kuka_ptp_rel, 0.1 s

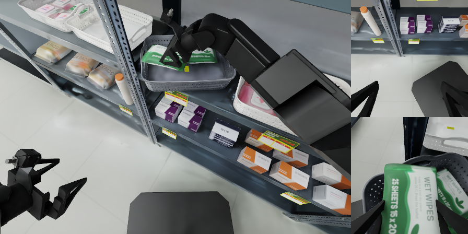R joints -51 11 45 -64 -45 37 51, 668 50 112, 26 71 -65, 94 -33 2, 69. L joints 7 -90 -81 138 55 34 5, 299 292 61, 62 -34 -71, -50 -87 -1, 93. Torso joints 40. Base. Camera 219 25 466, 50 -1 -87, -1 -100 0

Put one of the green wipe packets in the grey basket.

R: PTP_REL {A1 -1.42, A2 -0.55, A3 0.62, A4 3.12, A5 -0.29, A6 3.79, A7 -1.54}
R: GRIP(62.3)
L: GRIP(94.6)
